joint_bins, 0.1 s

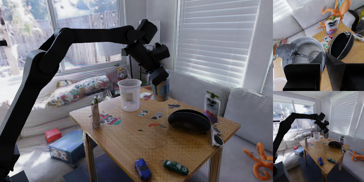R joints -4 125 122 -44 11 30, 579 -69 198, 66 -23 -71, -53 -81 -23, 4. Camera 52 -456 404, 64 67 -37, 71 -70 -3

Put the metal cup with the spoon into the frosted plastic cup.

127 122 129 128 109 108 13
